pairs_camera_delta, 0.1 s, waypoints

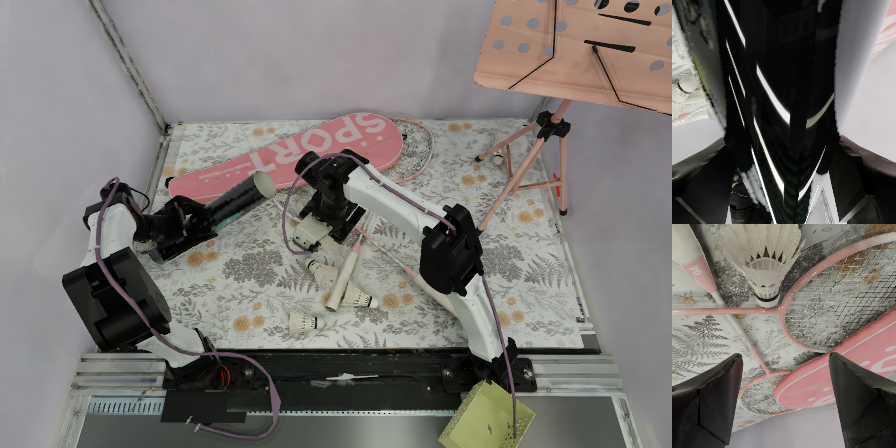R 7 -25 991, -9 39 92, -82 -55 15, 65. L -304 -3 961, 50 3 87, -35 -91 23, 66. Camera 955, -3 -51 -86

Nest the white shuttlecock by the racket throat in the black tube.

R: position x=+3 y=+8 z=+4 rotation rx=-2.1 ry=+0.2 rz=-0.9 grip=-1 | L: position x=+0 y=+0 z=+0 rotation rx=-0.1 ry=+0.2 rz=+0.2 grip=-41
